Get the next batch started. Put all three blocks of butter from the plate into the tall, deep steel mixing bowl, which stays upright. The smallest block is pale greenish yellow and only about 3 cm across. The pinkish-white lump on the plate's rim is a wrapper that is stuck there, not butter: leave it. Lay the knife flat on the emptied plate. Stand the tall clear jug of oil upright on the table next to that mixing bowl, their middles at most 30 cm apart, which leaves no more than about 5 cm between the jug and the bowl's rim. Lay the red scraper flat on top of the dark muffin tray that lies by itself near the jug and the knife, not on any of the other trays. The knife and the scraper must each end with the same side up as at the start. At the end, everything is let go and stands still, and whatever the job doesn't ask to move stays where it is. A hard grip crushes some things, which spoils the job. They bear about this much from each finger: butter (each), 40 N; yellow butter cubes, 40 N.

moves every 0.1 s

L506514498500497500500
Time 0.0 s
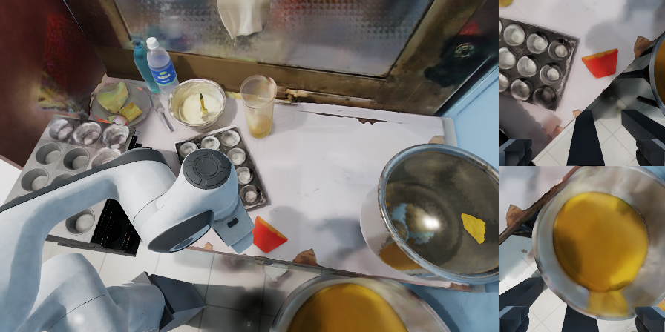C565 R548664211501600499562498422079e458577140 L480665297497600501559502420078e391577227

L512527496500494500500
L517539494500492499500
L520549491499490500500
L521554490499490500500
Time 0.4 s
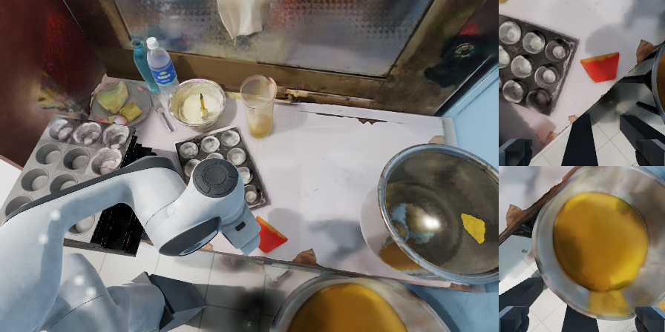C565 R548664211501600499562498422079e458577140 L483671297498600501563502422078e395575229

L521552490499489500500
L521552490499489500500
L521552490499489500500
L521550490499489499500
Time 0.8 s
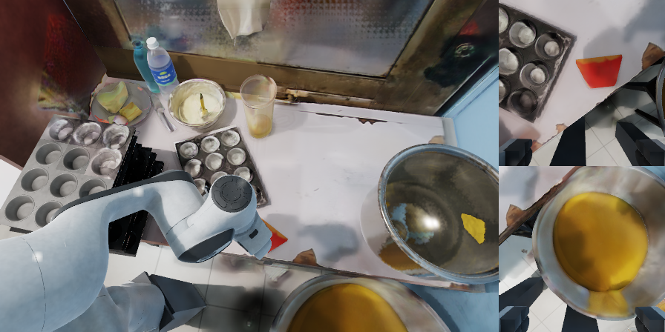C565 R548664211501600499562498422079e458577140 L490686295498600501570502429078e408572238

L521551490499489499500
L521552490499488499500
L521551490499489500500
L520553490498489500500
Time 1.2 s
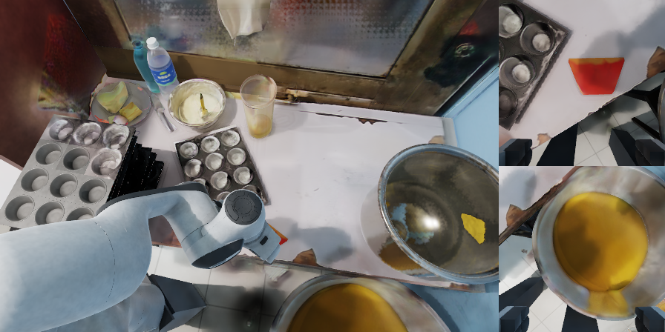C565 R548664211501600499562498422079e458577140 L495699292499600501577501436078e421571246

L520554491499490500500
L520552493499490500500
L519553495499492500500
L517554496499493500500
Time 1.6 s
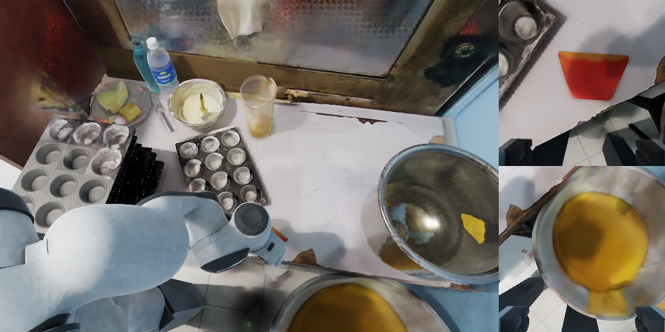C565 R548664211501600499562498422079e458577140 L499712290500600501582500442078e434573256

L515552497499494500500
L512541498499495500500
L509537500499496500500
L507531501500497500500
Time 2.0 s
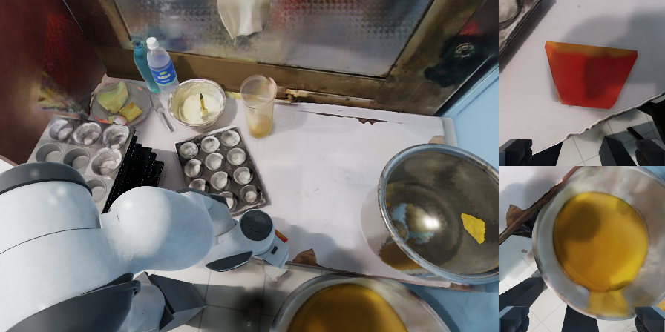C565 R548664211501600499562498422079e458577140 L501723289500600500584500445078e445578265

L506528501
L505525500
L504522500
L504520500
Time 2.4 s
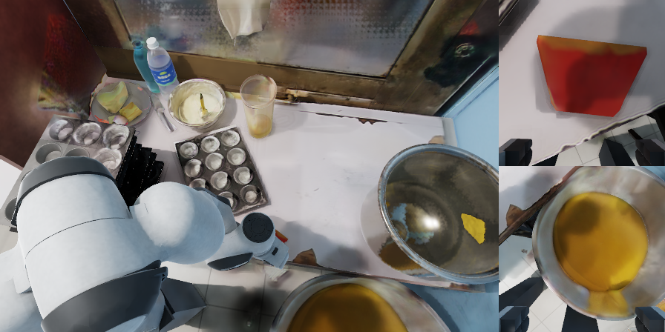C565 R548664211501600499562498422079e458577140 L502729289500600500584500446078e451582268

L503518500
L503517500
L503516500
L503515500
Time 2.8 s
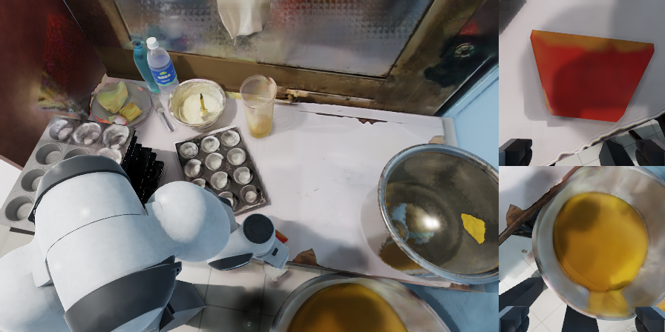C565 R548664211501600499562498422079e458577140 L502732289500600500584500446078e454584270

L503512500
L502509500
L502507500
L502505500
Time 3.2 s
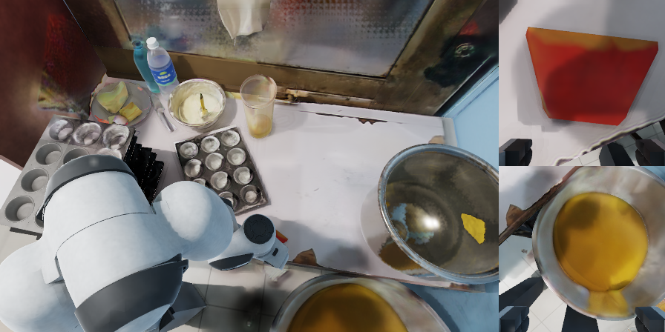C565 R548664211501600499562498422079e458577140 L502734289499600500584500446078e456585270

L501505500
L501505499
L501505499
L501504499
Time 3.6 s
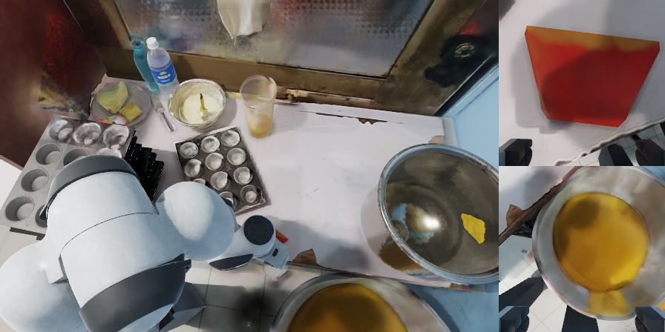C565 R548664211501600499562498422079e458577140 L503734289500600500584500446078e457585270

L501502500
hold
hold
hold
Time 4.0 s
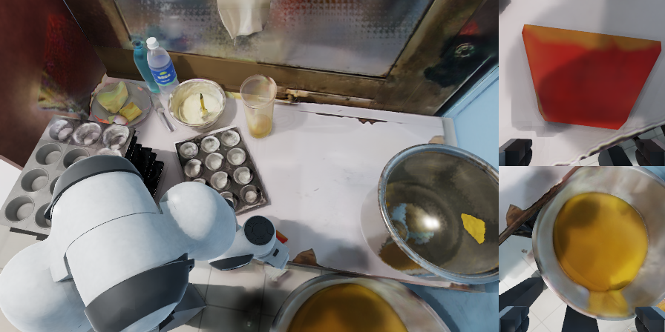C565 R548664211501600499562498422079e458577140 L503735289500600500585500447078e458586271

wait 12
L499502500
L499505500
L499508501
L499511501
L500514501
L501516501
L501514501
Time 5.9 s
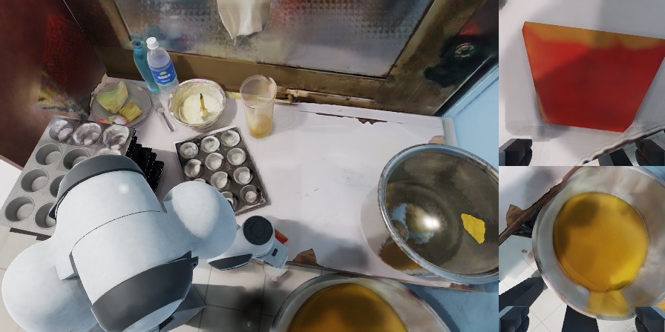C565 R548664211501600499562498422079e458577140 L502737290500600500585500447078e459587271

L502511501
L503509501
L503507501
L503507501
L503507501
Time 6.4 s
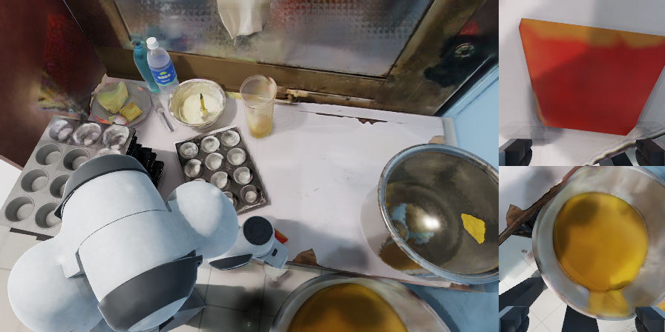C565 R548664211501600499562498422079e458577140 L502738290500600500585500447078e460588272

L502506501
L502505500
L501503500
hold
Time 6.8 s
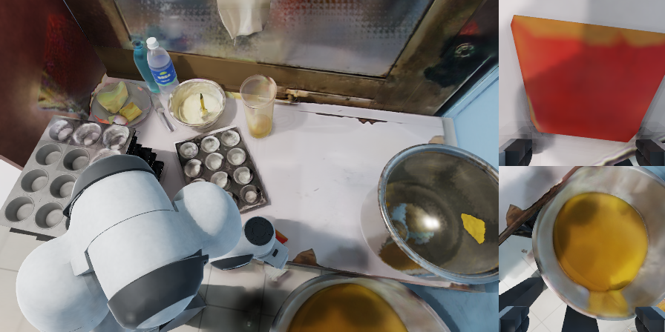C565 R548664211501600499562498422079e458577140 L503740290500600500584500446078e461589272

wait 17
L499500500
L500500501
L501500502
L502501503
L502501504
L503502505
L504503506
L504503507
L504503507
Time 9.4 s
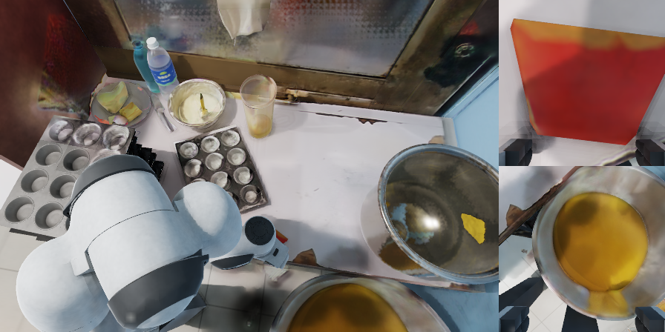C565 R548664211501600499562498422079e458577140 L503739290500600500585500447078e461589272

L504503506
L504504505
L503504505
L503504504
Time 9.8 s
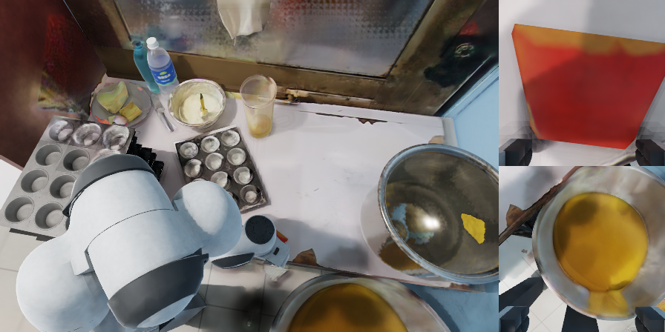C565 R548664211501600499562498422079e458577140 L504739291501600501585500447078e461589273

L502504503
L501504502
L501504500
L500503499
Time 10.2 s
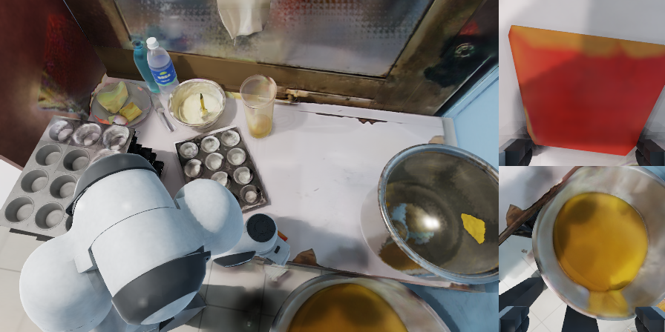C565 R548664211501600499562498422079e458577140 L504740292500600500585500447078e462590273

L500502499
hold
hold
L500500499499501500495
L500500499499501500495
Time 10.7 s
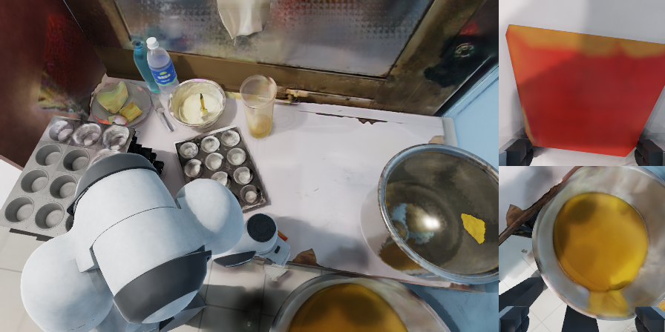C565 R548664211501600499562498422079e458577140 L504740292500600500585500447076e462590274

L500500499499501500495
L500500499500500500495
L500500499500500500495
L500500499500500500495
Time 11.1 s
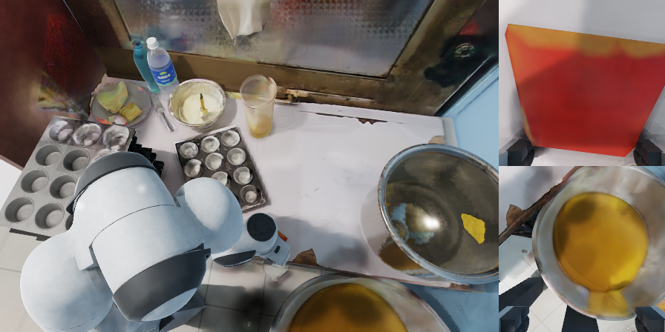C565 R548664211501600499562498422079e458577140 L504740292500600500584500447075e462590274

L500500499500500500508
hold
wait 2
L498487502
L496473505
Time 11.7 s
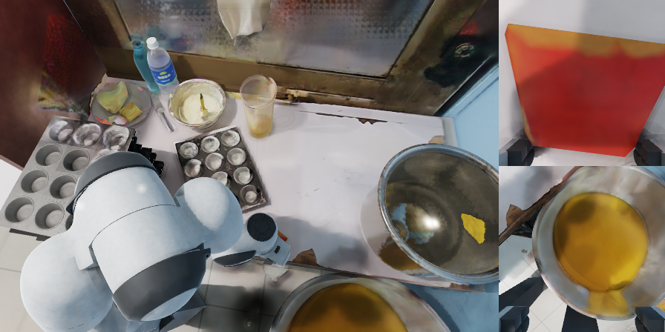C565 R548664211501600499562498422079e458577140 L504740292500600499584500446075e461590274

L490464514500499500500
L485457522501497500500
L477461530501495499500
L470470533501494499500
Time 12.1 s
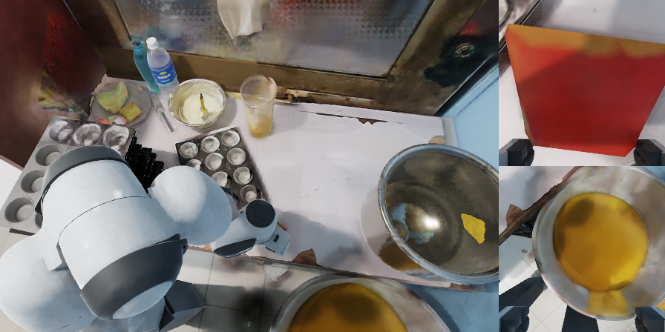C565 R548664211501600499562498422079e458577140 L502732300499600499586500448075e454585275

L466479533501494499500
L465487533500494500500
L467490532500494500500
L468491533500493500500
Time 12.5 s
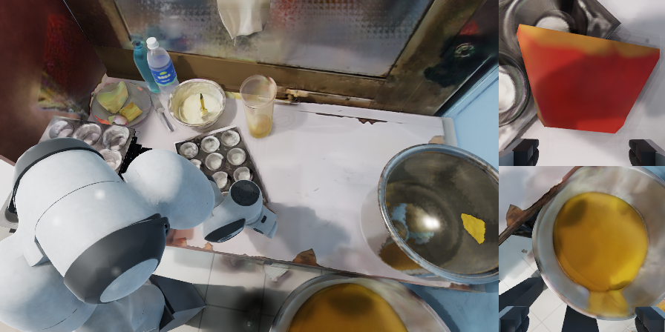C565 R548664211501600499562498422079e458577140 L493730311499600499588500453069e447583278

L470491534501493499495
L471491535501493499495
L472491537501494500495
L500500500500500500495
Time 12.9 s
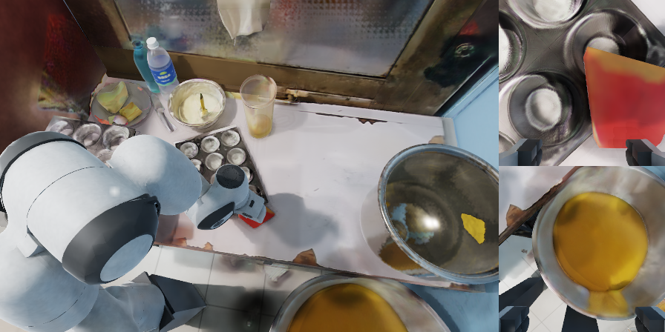C565 R548664211501600499562498422079e458577140 L485730321500600499591500458060e444584281

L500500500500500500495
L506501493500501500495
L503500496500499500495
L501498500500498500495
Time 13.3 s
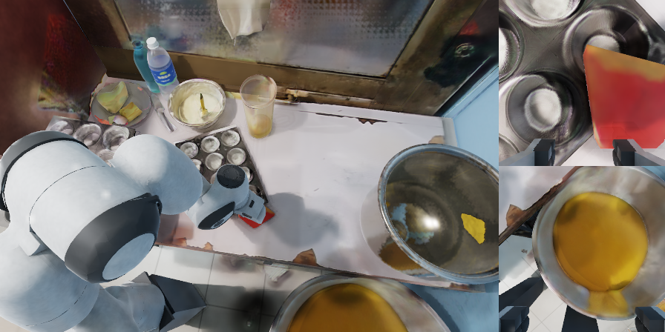C565 R548664211501600499562498422079e458577140 L486731320499600498590500457042e444584282

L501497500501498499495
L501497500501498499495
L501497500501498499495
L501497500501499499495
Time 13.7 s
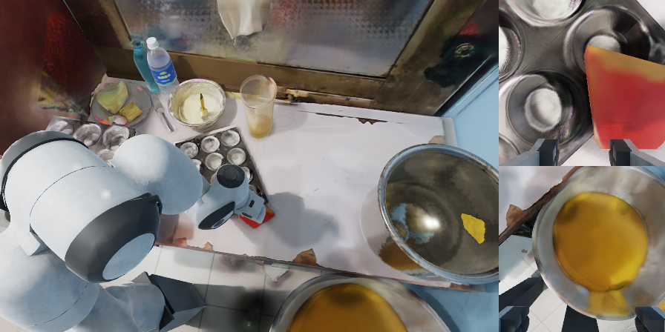C565 R548664211501600499562498422079e458577140 L486731320499600498591500457038e444584282

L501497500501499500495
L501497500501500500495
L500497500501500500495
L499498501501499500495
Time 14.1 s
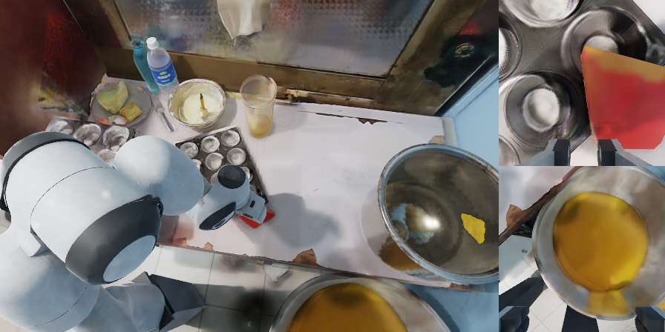C565 R548664211501600499562498422079e458577140 L486731320499600498591500457020e445584281

L499498501501499500495
L498498500500499500495
L499499499500499500495
L499500498500500500496
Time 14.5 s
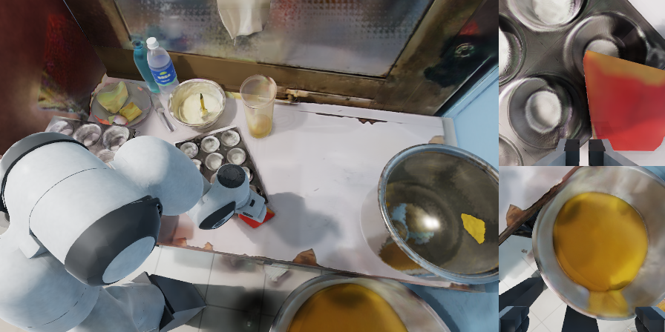C565 R548664211501600499562498422079e458577140 L486730321499600499591500458007e445584281

L499500498500500500495
L499500498500500500495
L499500498
L499500498
L512500493
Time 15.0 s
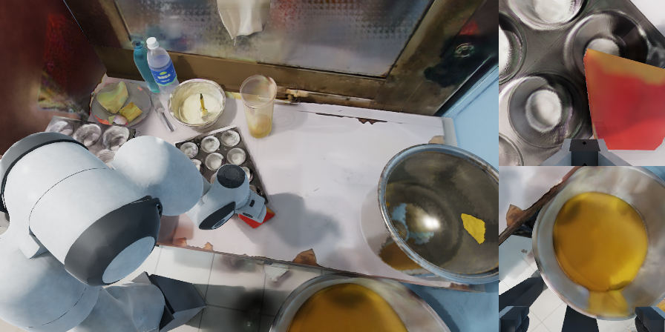C565 R548664211501600499562498422079e458577140 L486730320499600499591500458000e445584280

L525500489500502499500
L537501485501504499500
L545501484501504499500
L547503486501504500500
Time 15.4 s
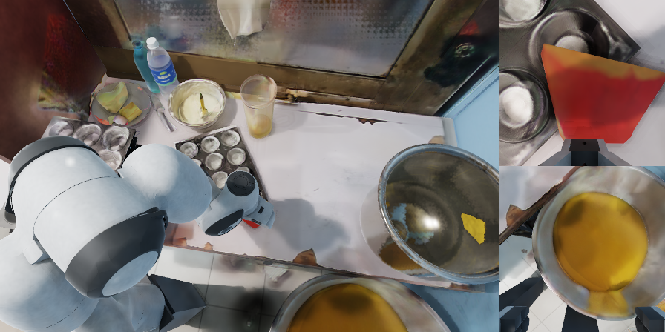C565 R548664211501600499562498422079e458577140 L494729315501600500590500456000e447584278

L543505490500504500500
L535508494500503501500
L526514498
L520518500
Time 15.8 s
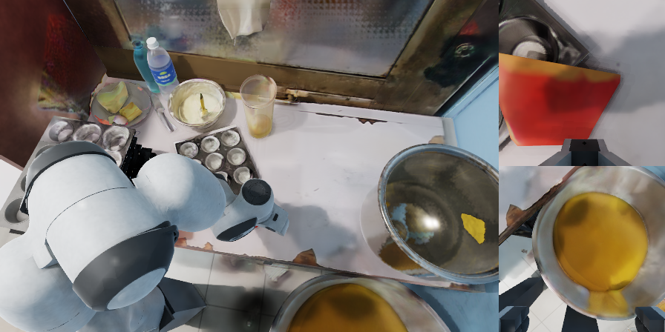C565 R548664211501600499562498422079e458577140 L504729311502600501589499454000e451585276

L516520502499501502500
L513520504
L511518505
L510518506
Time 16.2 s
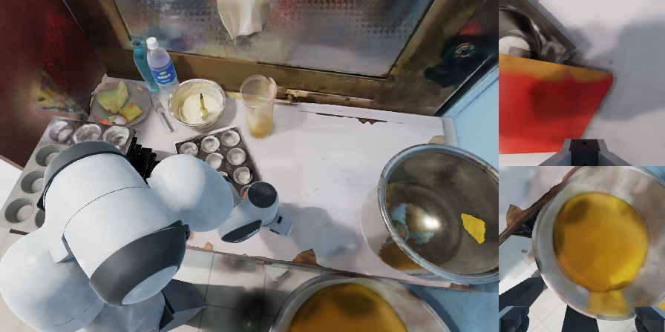C565 R548664211501600499562498422079e458577140 L506732310501600500588499453000e454587278

L508518506
L508518506
L507518506
L507515506
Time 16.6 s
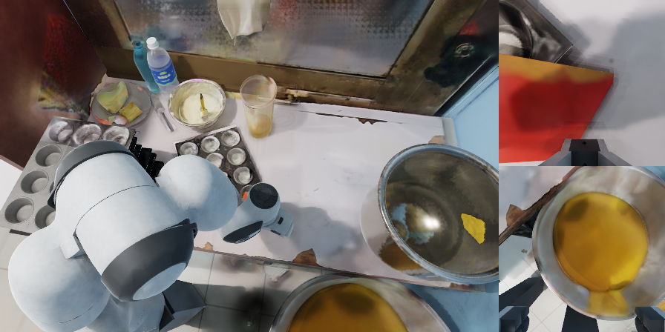C565 R548664211501600499562498422079e458577140 L507735310501600500589499453000e456589279

L506512506
L506510506
L506508506
L505508506
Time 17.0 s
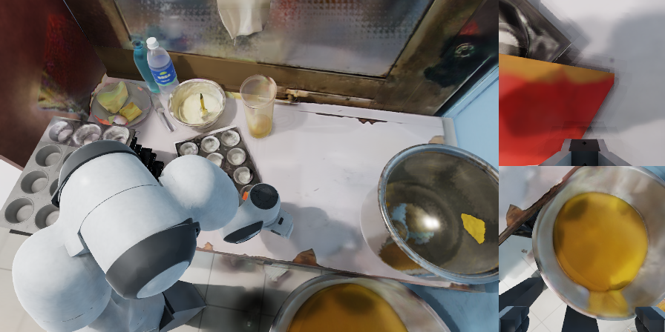C565 R548664211501600499562498422079e458577140 L507735310501600500588499453000e457589279

L505508506
L505508505
L504506503
L502504502
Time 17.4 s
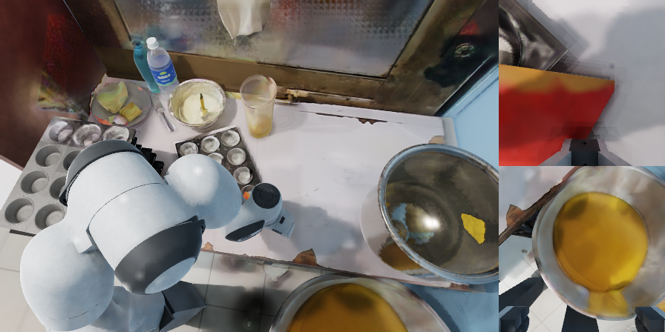C565 R548664211501600499562498422079e458577140 L508737311501600500588500453000e459591280

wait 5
L499500499
hold
hold
hold
L499502499
L499502499
L499503499
L499503499
L503503495
L507503491
L511504487
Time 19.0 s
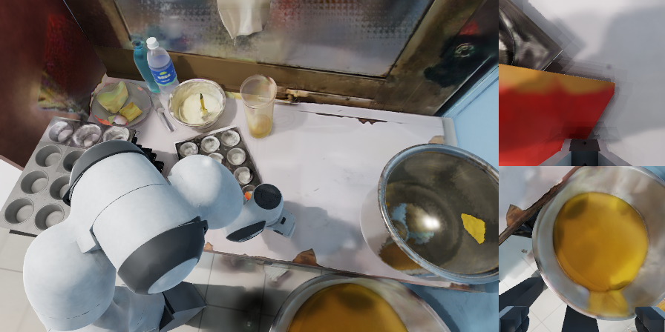C565 R548664211501600499562498422079e458577140 L509738310500600501588500453000e460592280

L514504484
L516504485
L517503487
L517504488
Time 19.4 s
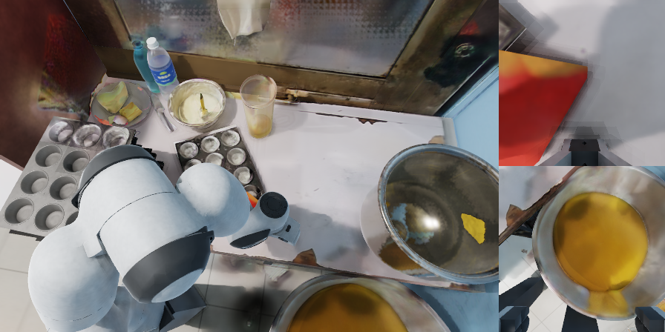C565 R548664211501600499562498422079e458577140 L513739305500600500588500452000e462592278

L517504488
L517505488
L517505488
L517506488
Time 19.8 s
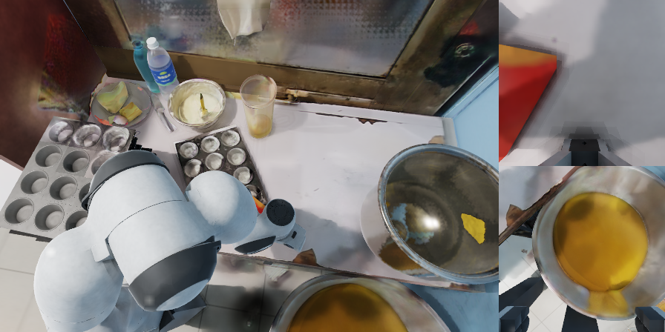C565 R548664211501600499562498422079e458577140 L517740301500600501588500452000e465593276

L518505488
L517505489
L517506488
L516507488
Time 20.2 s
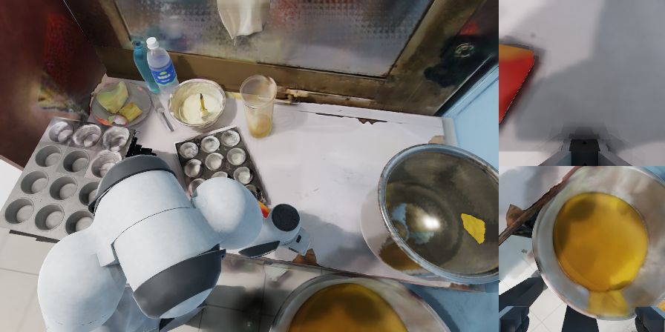C565 R548664211501600499562498422079e458577140 L520740299501600501588500452000e466594275

L513509490
L513511489
L514510488
L516508486
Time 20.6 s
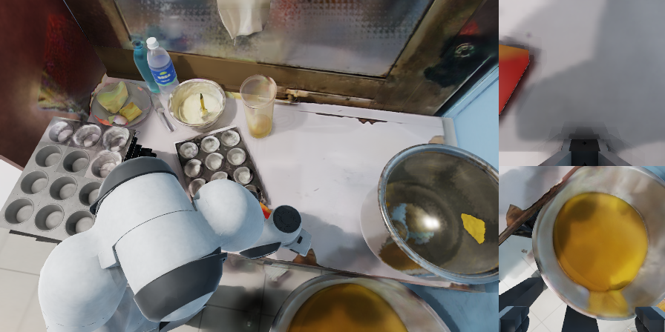C565 R548664211501600499562498422079e458577140 L520740298500600502588500452000e467594274

L518505484
L518505484
L518506484e509507496
L518506484e509507496
L518505484
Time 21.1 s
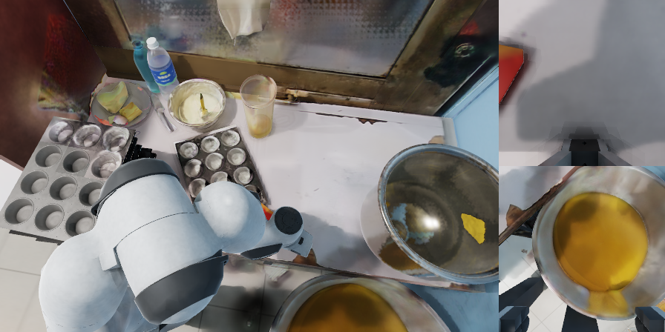C565 R548664211501600499562498422079e458577140 L522740297501600502588500452000e467594273

L500500500500500500500
L500500500
hold
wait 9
L496494503500494500500
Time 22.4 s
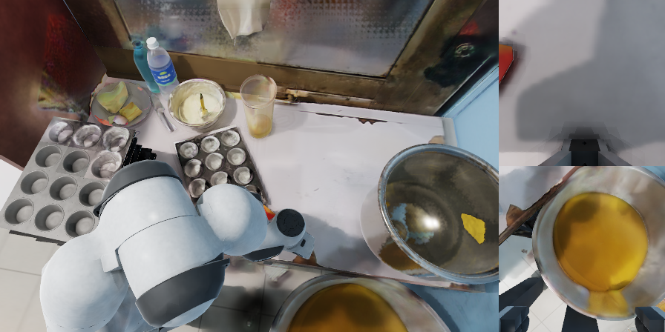C565 R548664211501600499562498422079e458577140 L523740297501600502588500453000e468594273

L494488505500488500500
L491488507499481500500
L489488507499477500500
L487489504499475500500
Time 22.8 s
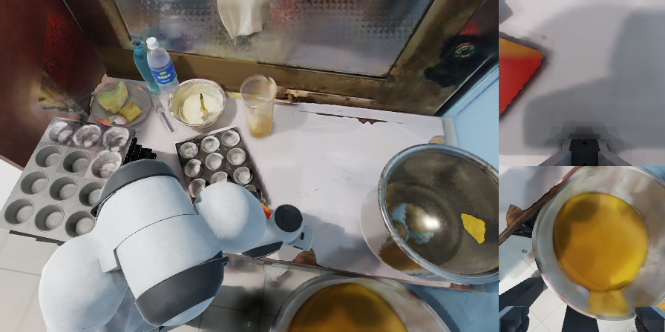C565 R548664211501600499562498422079e458577140 L521740300501600503595500469000e467594273

L486490503498474500500
L485491501498474500500
L486491501498473500500
L486491501498473500500
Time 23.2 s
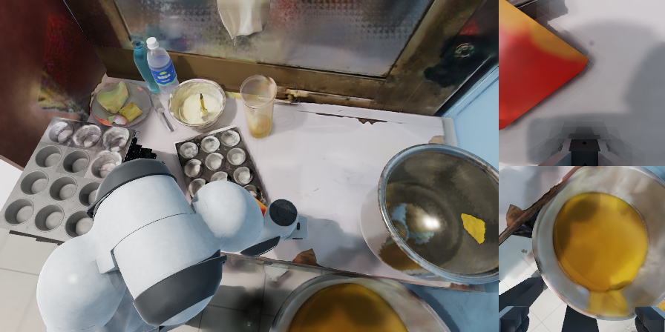C565 R548664211501600499562498422079e458577140 L518739303500600502600500495000e467594273

L487491501499473500500
L487491501499474500500
L487491500499474500500
L487491500498474500500
